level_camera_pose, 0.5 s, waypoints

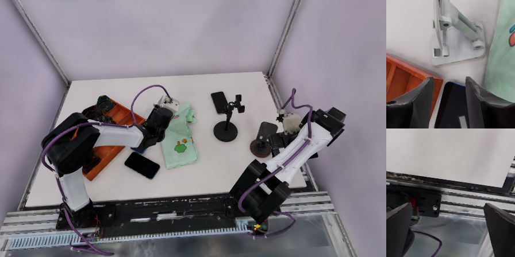R 320 667 335, -9 94 32, 98 2 22, 86. L -165 747 580, -7 41 91, 84 52 -17, 37. Camera 835, 0 82 58, 100 0 0
R580667334491594532598502522086 L459687395493541591584552483037

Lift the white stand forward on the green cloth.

R580666334491594532598501522086 L459683397492537592585551487036
